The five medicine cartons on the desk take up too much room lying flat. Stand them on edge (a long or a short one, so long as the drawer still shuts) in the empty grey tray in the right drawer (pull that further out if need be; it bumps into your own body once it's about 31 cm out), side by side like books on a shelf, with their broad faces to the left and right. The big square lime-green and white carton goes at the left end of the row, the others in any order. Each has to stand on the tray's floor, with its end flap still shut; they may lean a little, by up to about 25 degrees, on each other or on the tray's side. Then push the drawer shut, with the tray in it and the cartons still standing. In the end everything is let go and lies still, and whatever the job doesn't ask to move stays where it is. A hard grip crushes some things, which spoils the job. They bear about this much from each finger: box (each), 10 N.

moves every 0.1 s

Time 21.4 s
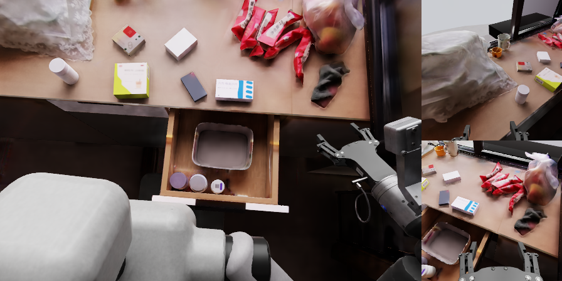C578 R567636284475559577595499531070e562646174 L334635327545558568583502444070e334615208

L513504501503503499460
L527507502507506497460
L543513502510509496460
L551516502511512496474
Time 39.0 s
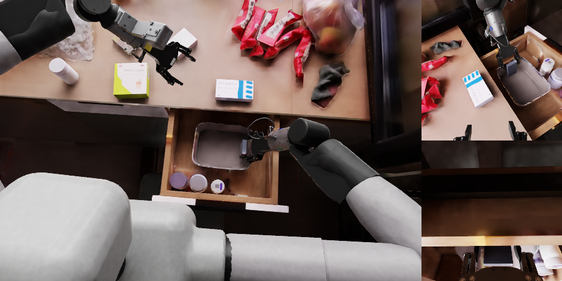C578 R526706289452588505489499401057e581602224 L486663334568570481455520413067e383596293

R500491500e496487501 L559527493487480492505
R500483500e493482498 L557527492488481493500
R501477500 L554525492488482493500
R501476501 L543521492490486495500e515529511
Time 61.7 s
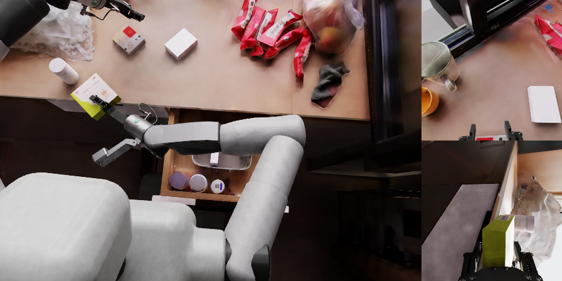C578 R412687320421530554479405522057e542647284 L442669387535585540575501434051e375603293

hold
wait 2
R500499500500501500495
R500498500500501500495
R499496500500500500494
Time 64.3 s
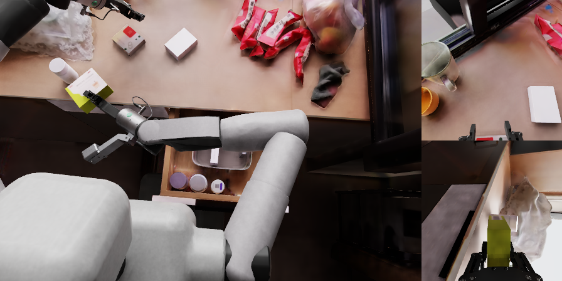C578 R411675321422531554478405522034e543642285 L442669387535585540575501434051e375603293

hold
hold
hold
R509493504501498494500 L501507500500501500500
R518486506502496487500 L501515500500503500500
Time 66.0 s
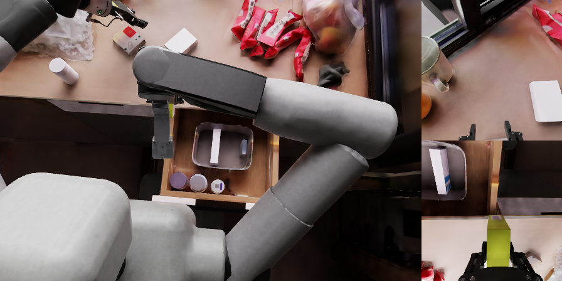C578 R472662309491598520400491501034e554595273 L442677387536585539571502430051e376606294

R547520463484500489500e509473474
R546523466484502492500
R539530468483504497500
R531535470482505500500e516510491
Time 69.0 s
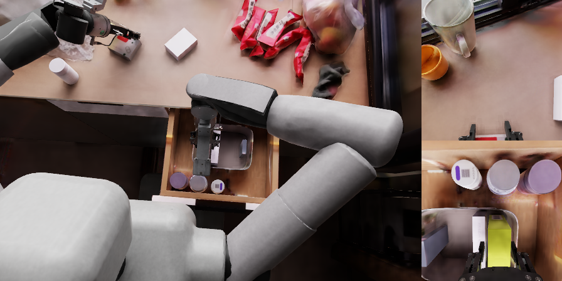C578 R494702289498598481401500510043e558598271 L433686383523585548588502453051e367611291

R500498499 L508480508499502500500
R500489500 L508476507500504499500
R500480500 L508475506501505499500
R499475501 L503485503
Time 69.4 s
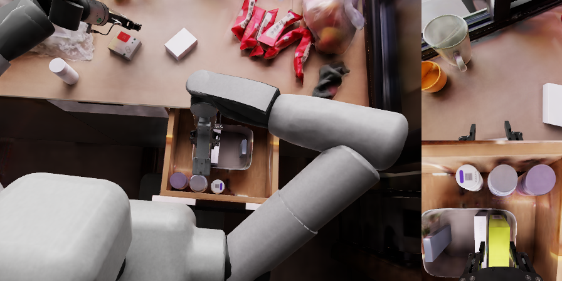C578 R494697289498598480401500510041e559596270 L436677385526585546586501449051e370608292

R499474501 L501494502
R500484502
R500494502
hold
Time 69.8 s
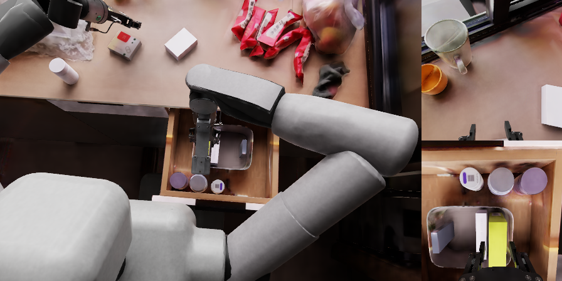C578 R494692289498598481401500510041e559594267 L436676385527584546586501448051e370608292

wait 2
L500509500
L500517500
L499525498
L499528496
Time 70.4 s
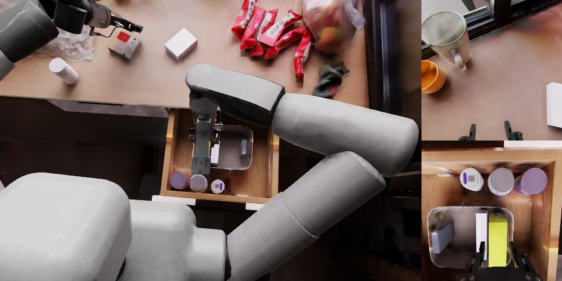C578 R494692289498598481401500510041e559594267 L436683385526584547586502448051e370610292

L497522493
L495514491499499501500
L491504491500494500500
L490500488500490499500
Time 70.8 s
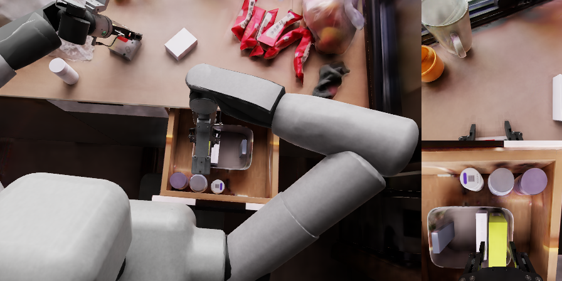C578 R494692289498598481401500510041e559594267 L433688382523585548589502454051e368612291

L488499488500486500500
L489498488500483500500
L492498489500487499500
L494499491500491499500
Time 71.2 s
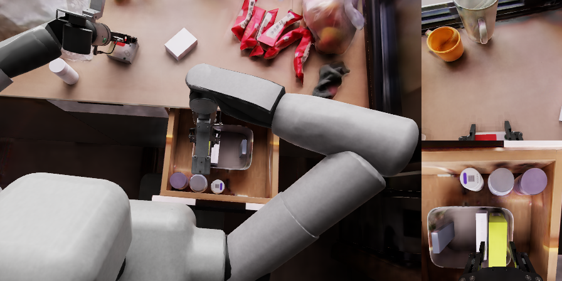C578 R494692289498598481401500510041e559594267 L429687377513585551596502473051e365612290

L496499495500495500500e496508499
L500499498e497508500
hold
hold
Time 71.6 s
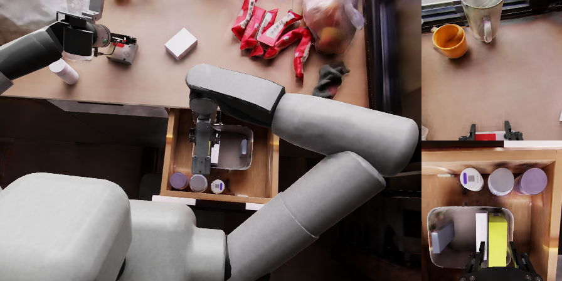C578 R494692289498598481401500510041e559594267 L428687377511585552597502475051e364614290

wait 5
L501497503
L502494507
L505485510500501499500
L507478510500502499500
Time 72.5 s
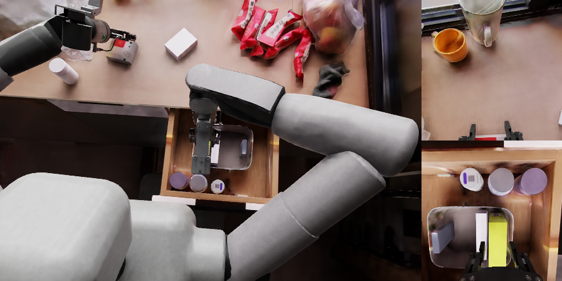C578 R494692289498598481401500510041e559594267 L429684379512585551597502474051e365613290

L507475510501503499500e504500502
L508476508501505500500e503502502
L505487504
L503496502
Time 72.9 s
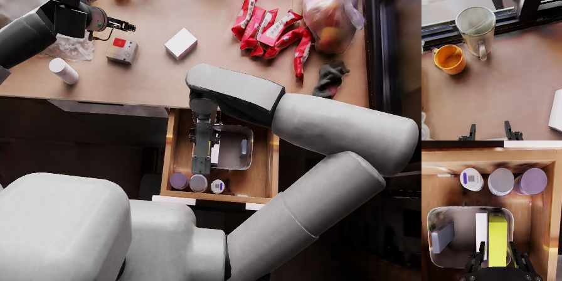C578 R494692289498598481401500510041e559594267 L431677381514585551595502470051e366613291

hold
hold
R489495505503502506500 L501508500
R478490509505505512500 L501516500
R466485514507508519500 L500524499
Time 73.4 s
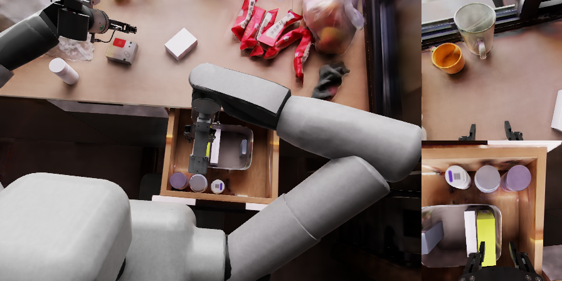C578 R487689292485598486402487515041e562595265 L431680382514585551595502470051e366614291

R459482517509509523500 L500527498499499499500
R454482518510510526500 L499521493
R451483518511511527500 L498513490e492512496
R450487518510511527500e517535494 L496505486500502500500e487509493
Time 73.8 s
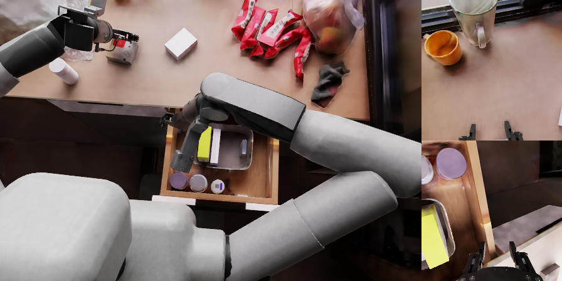C578 R467681301448585507418448523041e569602260 L430687379514585551595502470051e364618290

R450489517510510528500e513539500 L496502480500503500500
R450494515509510529500 L495499476500504500500
R451498513508510527500 L495497474500506500500
R455502512507509524500 L493497474500506500500
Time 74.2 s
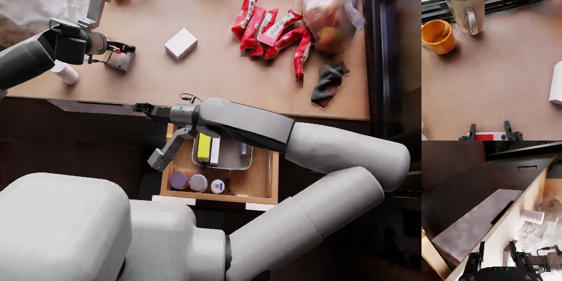C578 R447676310421555529450416522041e570616263 L428687369518585550593502463051e357619285

R457505509507508523500e488543522 L492499473500506500500
R466507506505506518500e487543519 L492500473500506499500
R473509503502505514500 L491500473500506499500
R485506502501503507500 L490500473500506500500
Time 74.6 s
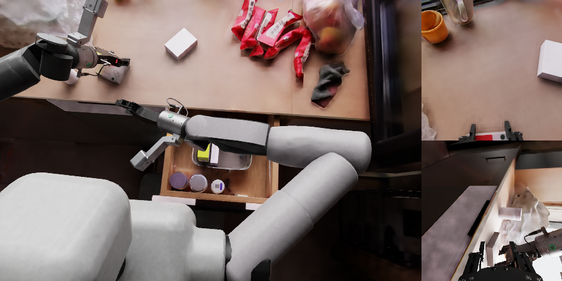C578 R434677313414532540473405518041e566629270 L425687358523585548589502455051e349619277

R494505498 L490500473500506500500
L490499474500506500500
L490499474500506500500
L490500477500505500500
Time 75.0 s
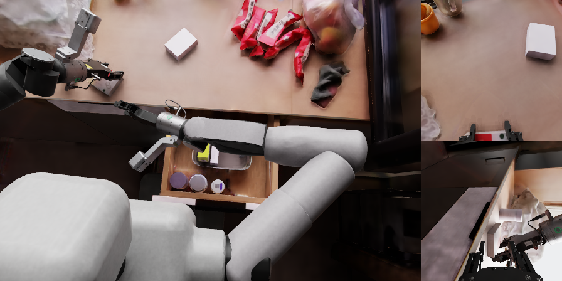C578 R433678313414531540474405519041e565630271 L421687348527585546585502447051e342620268

L490500479499504500500
L491500482499504500500
L492499484500503500500
L492500485500503500500
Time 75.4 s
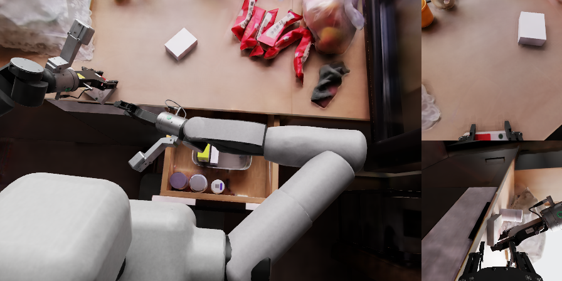C578 R433678313414531540474405518041e565630271 L418687341529585544582502443051e338620261

L492500484500504499500
L493500487
L494500490500501500500
L498500494
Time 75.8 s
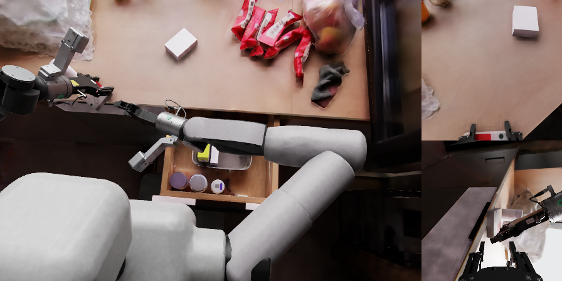C578 R433678313414531540474405518041e565630271 L415687336531585543580502440051e335621255

L500500498
hold
hold
hold
R489504501499498501500 L502497503500500500479
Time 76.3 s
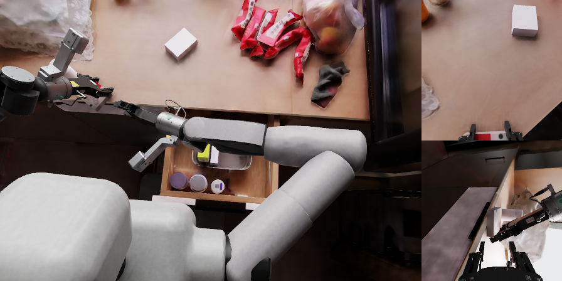C578 R433678313414531540474405518041e564631272 L415687336531585543580502440048e335621255

R479509503497497502500 L504494505500501500479
R472513503496497502500 L509487510500501500487
R469514503497497501500 L515481514
R470513502499497501500 L526478521502501499500
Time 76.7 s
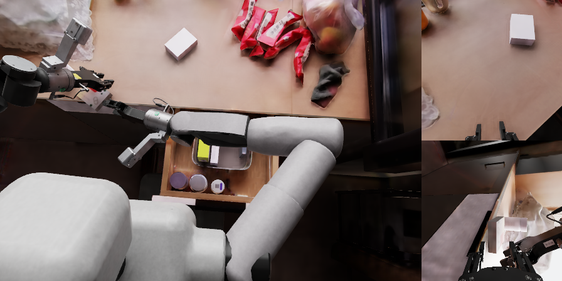C578 R422682315412530536476405521041e556635278 L420682340531585542579501439031e338619261

R472512502e478521512 L535478526503502498500
R484508501e488516505 L546482531503503497500
R495503499 L552487535503503497500
L556490536503503497500
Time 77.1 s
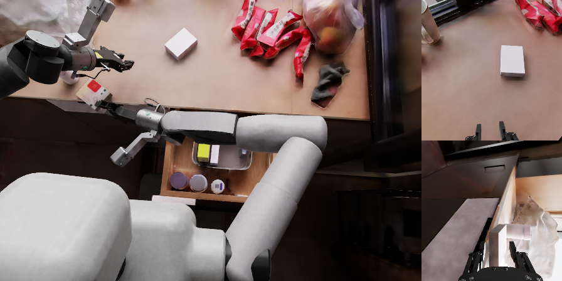C578 R416685316411530535476405520041e551639281 L439676353536582545577501436031e350616277

L556492536503503497500
L557492536503503497500
L557492537503503497500
L557491536502503497500
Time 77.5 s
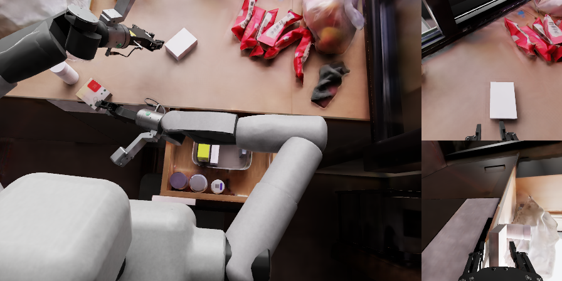C578 R416685316411530535476405520041e551639281 L461672368541579546574501433031e368615292

L556491536502503497500
L553492535503502497500
L550493533502502497500
L541494526502502498500
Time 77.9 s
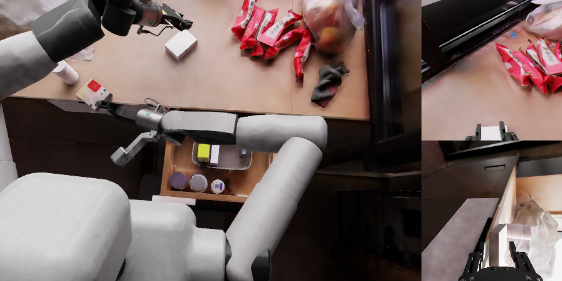C578 R416685316411530535476405520041e551639281 L482668381546575547572500430031e388615300

L532495521
L517499511
L505501504
L499502501
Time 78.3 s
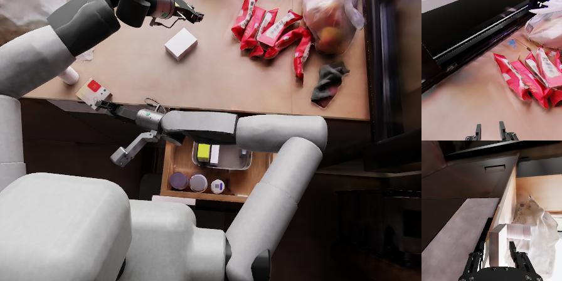C578 R416685316411530535476405520041e551639281 L488667385546575548571500430031e397615301

hold
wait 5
R493503503
R487505505500499501500
R480506506
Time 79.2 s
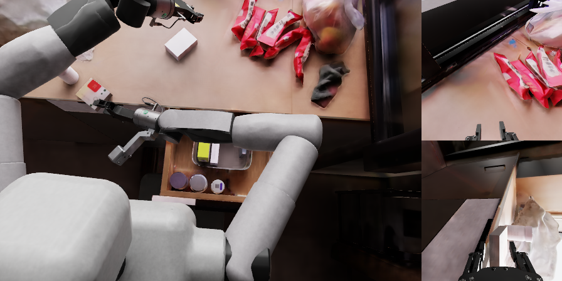C578 R413686317411530534476405520041e548640283 L488668385546575548571500430031e397615301

R477507507
R480505506
R486504505
R493502502
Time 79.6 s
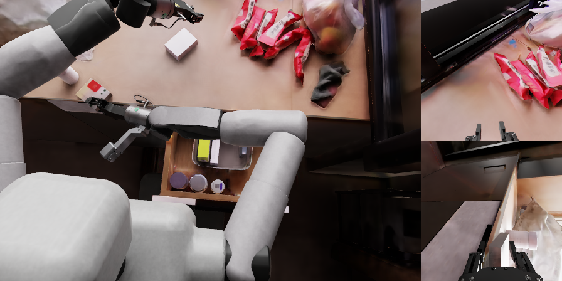C578 R407688319411530534476405520041e542643285 L488668385546575548571500430031e397615301

R497501500e498506499
hold
hold
hold
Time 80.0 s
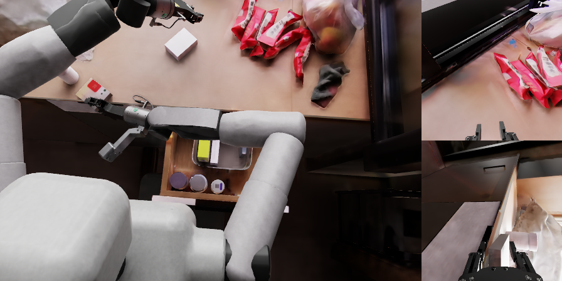C578 R406688319411529534477405521041e541644285 L488668385546575548571500430031e397615301

hold
R499499500501500500495
R499497500501500500495
R499495501500500500494
R498494501500500500494
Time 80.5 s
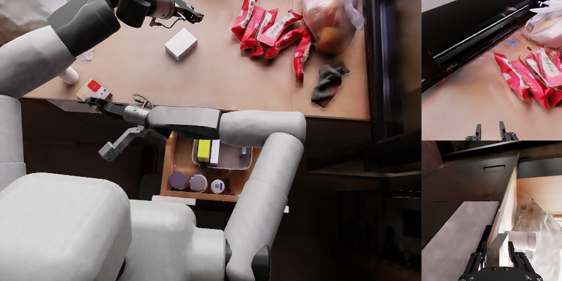C578 R406687320411529534476405520035e541643285 L488668385546575548571500430031e397615301

R498493500500500500494
R498493499500500500494
R498493500500500500494
R498493501500500500494
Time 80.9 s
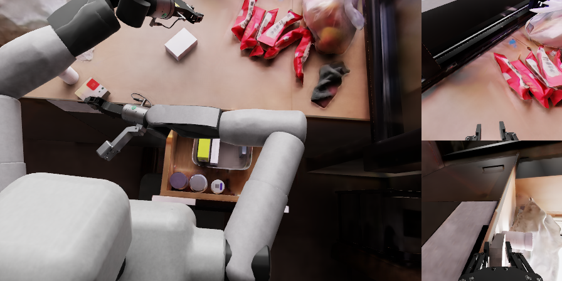C578 R406685320411530534476405520026e541642285 L488668385546575548571500430031e397615301

R498493501500500500494
R497494500500500500494
R498496499501499500494
R498497499501499500495
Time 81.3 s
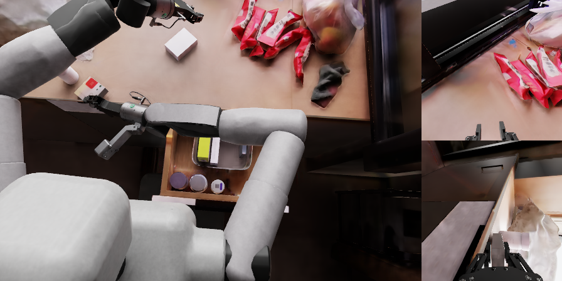C578 R405684320411530534476405520020e541642286 L488668385546575548571500430031e397615301

R499498499
hold
R499495499500500500507
R499491499
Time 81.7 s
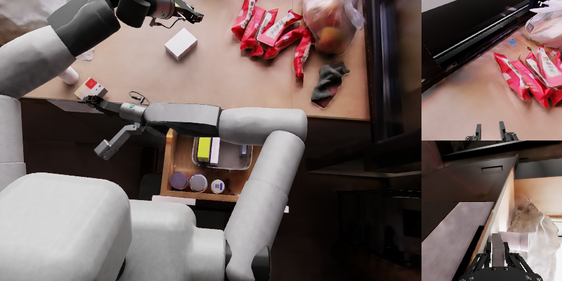C578 R405683320411530533476405520020e541641286 L488668385546575548571500430031e397615301

R500487500
R500485501
R500490502
R500495501e502504498
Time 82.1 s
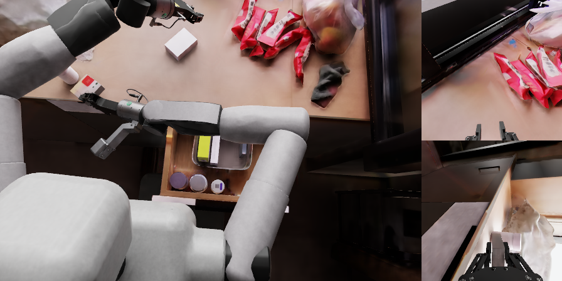C578 R405678320411530533476405519020e542639286 L488668385546575548571500430031e397615301

Re502505498
hold
hold
hold
R510493503499500494500
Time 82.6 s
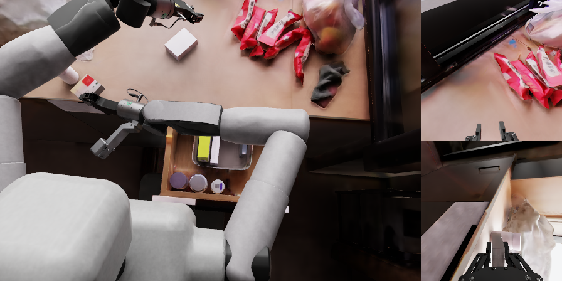C578 R406679320411532533474406521020e543639286 L488668385546575548571500430031e397615301

R520486507499501488500
R532473512500501482500
R541469513499501477500
R549465513501500474500 L500507500501502500500
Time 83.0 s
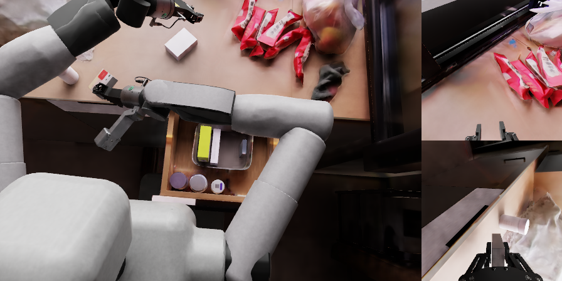C578 R421672323425558532447419525020e548624284 L488668385547575548571501430031e397615301

R554467510501500473500e512459490 L500514500
R559470504501500474500e513470487 L499519500500502501500
R559474498499499476500 L500519499501503501500
R560480490499498478500 L500511500
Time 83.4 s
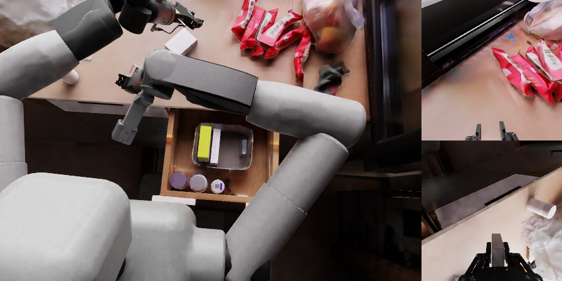C578 R445663322453583528420446525020e554610279 L488675385547575547568502427031e396617301

R560483486500498481500 L500504499
R559491478498497483500
R558496474496496485500
R556504471494496488500
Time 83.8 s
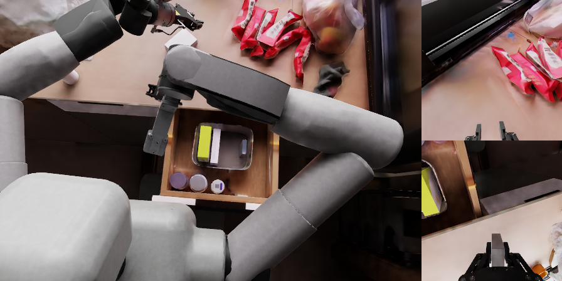C578 R470661312473594522408468522020e562604269 L488675385547575547568502427031e396618301

R555508470492496489500
R554516468489496490500
R552520468488496492500
R551526468485495492500
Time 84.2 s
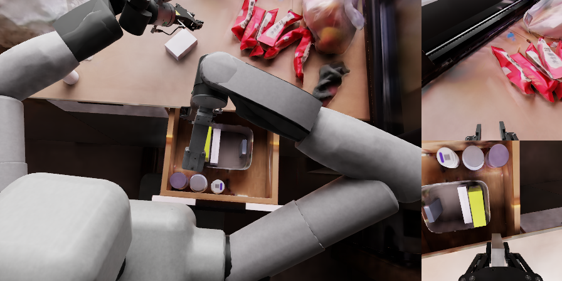C578 R491668298485599503403484518020e570601258 L488675385547574547568502427031e396618301

R549529469483495493500e506481476
R544533473483496494500
R539534476484496495500
R529531479485496496500e498498503
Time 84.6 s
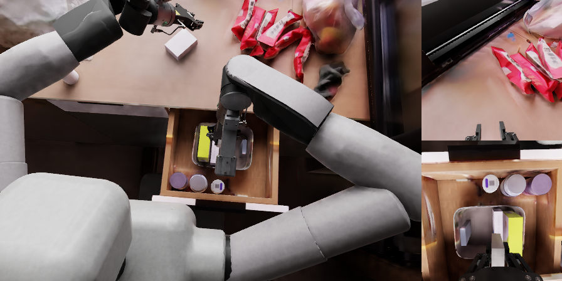C578 R508682286493597478401496512020e572598253 L488675385548574547568502427031e396618301

R523527484488497497500e496498506
R512515492494498498500
R504505498
hold
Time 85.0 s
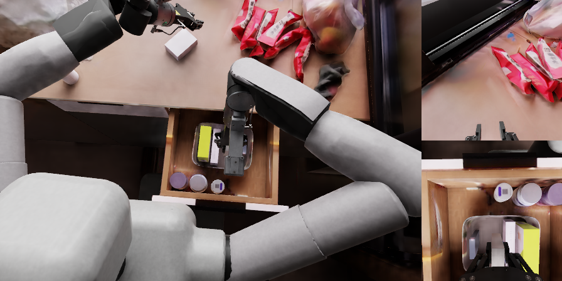C578 R512687283496596471401499510020e571597254 L488675385548574547568502427031e396618301

hold
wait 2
R500505499 L500509500
R500510499 L500517500
R500519498 L499527498
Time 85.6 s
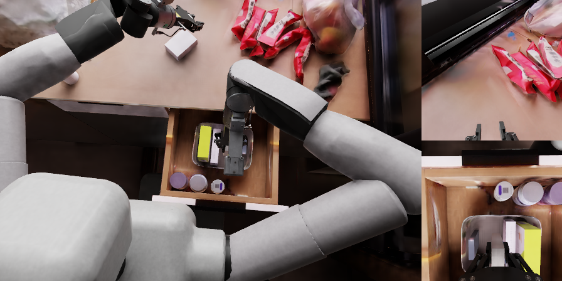C578 R512690284496596471401499510020e571599255 L488678386548574548568503427031e396619301

R500527497500500499500 L498531497
R500531496 L495524494499499500500
R500532496 L493515492499498500500
R501527497 L488506492499493500500
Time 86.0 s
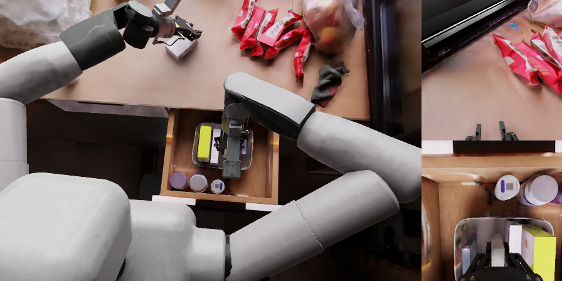C578 R512701283496596472400499510020e570603259 L486686384546574549571503429031e394623301

R501522497 L485502491499488500500
R500515498 L483500489499484500500
R500509498 L482501489499481500500
R500504500 L484502487499480500500
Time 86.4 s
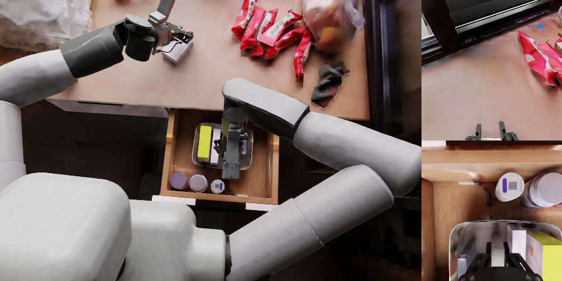C578 R512707283496596471400499510020e570605261 L477685381531574559587503451031e389626301

Re502506500 L485503486499480500500
Re502505499 L486504484499480499500e501515500
L487504484499481499500e504513500
L491505482499483499500
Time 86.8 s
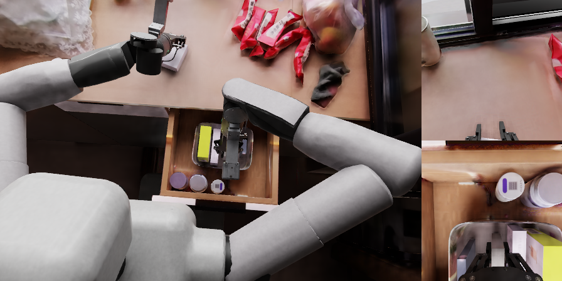C578 R512707283497596471400499510020e570606261 L470685376513574566598502479031e390630300

L492504482499484500500
L494504484499487500500
L496504487499490500500
L499504492498495500500e505495501
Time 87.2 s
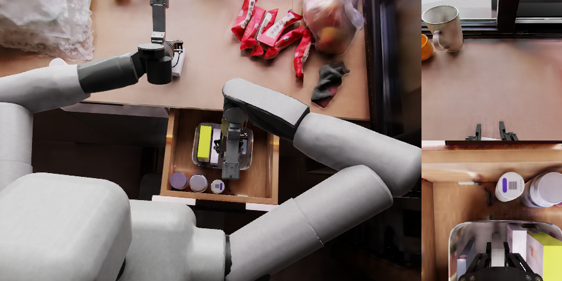C578 R512707283496596471400499510020e570606261 L467685372501574568600501497031e393631301

L502504495e503494501
L501504498
L501504498
L501504498
L501504498
L501504498
L501503498
L500503498
L500503498
L501503498
L501503498
L500503498
L500503498
L501503498
L501502498
L500502498
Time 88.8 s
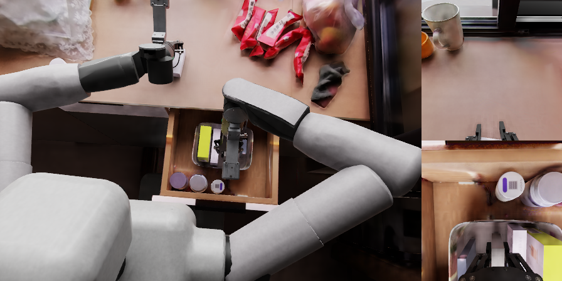C578 R512707283497596471401499510020e570607261 L467685372500574567600502498031e393629301

R500500500500500500514 L501500501
R500500500500500500507 L502497504
R500499500 L499488507500504501500
R500498500 L496479508501508500500
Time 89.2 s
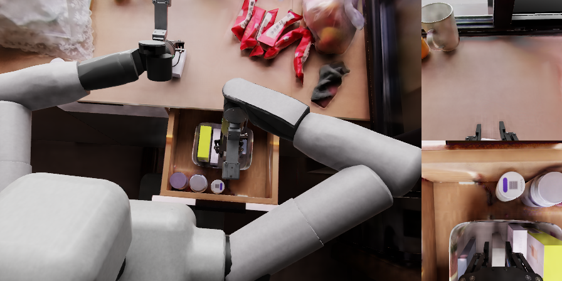C578 R512707283497596471401500510027e570606260 L468684372503575566600502493031e391628301

R500491500 L486469509502514500500
R500485500 L480465506501520500500e456477490
R496477503500502502500 L475467506502522499500e451480485
R492471505501505505500 L473472507502523500500
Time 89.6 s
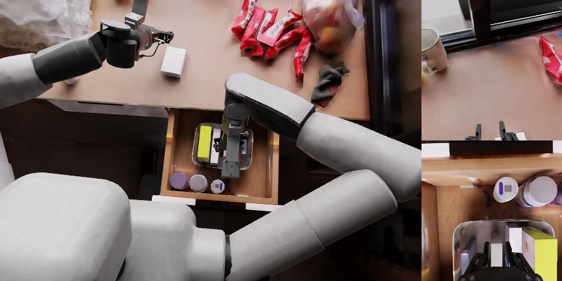C578 R511700283494595470401498513027e571604258 L462673373524575561592501462031e376621297

R484469512501511510500 L476481505501518501500
R478470515501516513500 L480484505502513500500
R474475522500523515500 L490490503502507500500
R470478525497527517500 L493494504
